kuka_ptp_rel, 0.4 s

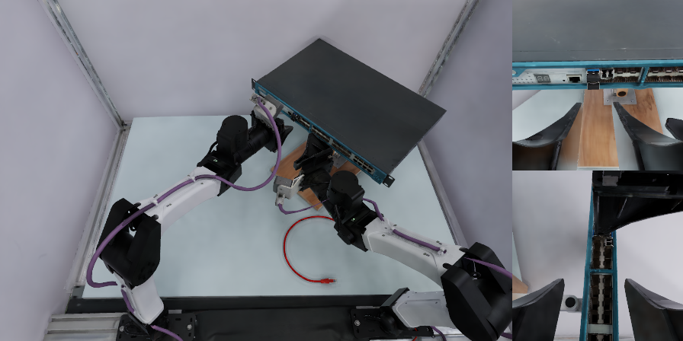R joints 35 78 40 37 9 -89, 383 -106 287, 89 45 1, 0 -1 100, 61. L joints -36 104 80 23 11 3, 448 -47 303, 69 -73 -2, -73 -69 -4, 29. Camera -124 20 925, 56 2 -83, -2 -100 -3

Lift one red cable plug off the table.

R: PTP_REL {A1 -5.84, A2 -10.95, A3 -1.57, A4 -29.21, A5 -15.49, A6 4.93}
R: GRIP(33.9)
L: PTP_REL {A1 0.68, A2 -2.10, A3 -8.18, A4 4.36, A5 12.22, A6 9.58}
L: GRIP(30.0)
